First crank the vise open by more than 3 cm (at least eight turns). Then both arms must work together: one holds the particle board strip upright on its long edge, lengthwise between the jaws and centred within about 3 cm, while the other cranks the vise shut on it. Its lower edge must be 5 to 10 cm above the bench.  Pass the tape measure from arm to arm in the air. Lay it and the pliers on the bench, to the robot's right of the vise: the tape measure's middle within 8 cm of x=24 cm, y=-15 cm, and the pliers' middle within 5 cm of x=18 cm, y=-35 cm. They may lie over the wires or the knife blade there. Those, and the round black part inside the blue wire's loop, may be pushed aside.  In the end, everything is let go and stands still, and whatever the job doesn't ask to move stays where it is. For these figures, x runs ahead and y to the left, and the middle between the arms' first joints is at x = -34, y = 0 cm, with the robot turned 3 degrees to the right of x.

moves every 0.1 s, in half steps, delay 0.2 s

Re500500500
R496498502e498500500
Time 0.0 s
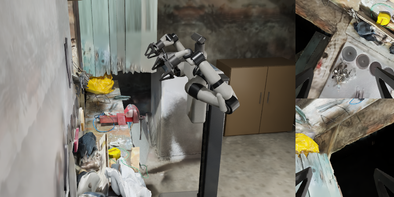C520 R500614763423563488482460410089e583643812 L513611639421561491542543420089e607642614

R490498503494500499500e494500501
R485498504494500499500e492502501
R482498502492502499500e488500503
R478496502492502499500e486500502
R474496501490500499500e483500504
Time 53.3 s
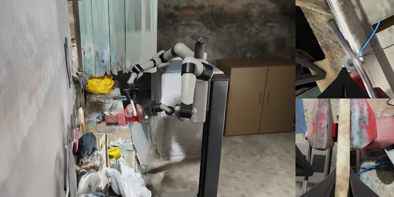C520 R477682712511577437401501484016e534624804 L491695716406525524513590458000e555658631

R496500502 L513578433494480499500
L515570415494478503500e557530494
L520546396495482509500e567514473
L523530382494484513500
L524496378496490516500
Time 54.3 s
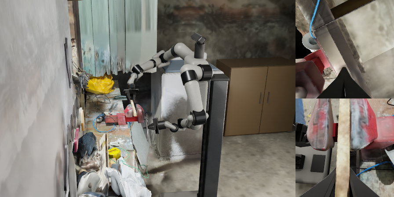C520 R477683711511577437401500484016e534624804 L495714692402519506515590459000e572667629

L503508506e500504504
L502506500
L502506500
L502506500
L502506500
hold
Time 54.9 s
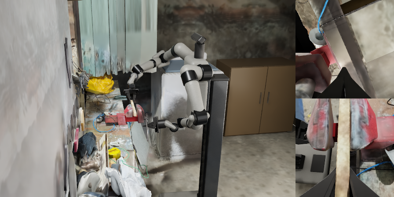C520 R477683711511577437401500484016e534624804 L495711692401516506512592462000e573666628

hold
R500500500 L500510482494498499500
R500502502 L502522464488494497500
L506496442492496503500
L508464426497500512500
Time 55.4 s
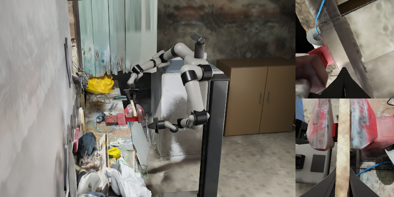C520 R477683711511577437401500484016e534624804 L495714690402517504514590460000e574664626

L506410428502506518500
L504376432502508520500e534412427
L495358471502514518500e519408438
L489358507500518514500
L483376563500520504500
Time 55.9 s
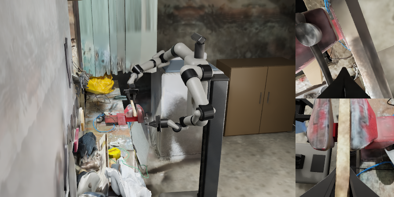C520 R477683711511577437401500484016e534624804 L497694676401507510502592460000e577653616

L477390596498520502500
L470434627500518496500
L468468645503514492500
L475524636502508486500
L483570619500504482500
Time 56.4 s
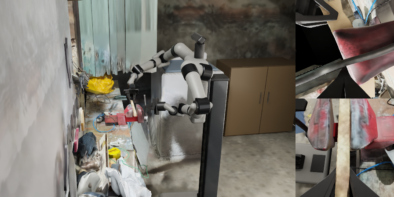C520 R477683711511577437401500484016e534624804 L492676699404513524502591459000e570649617

L492608574498496482500
L498628538498490484500e500572568
L505620491495482487500e515550544
L508602461495480491500
L511572439496480502500
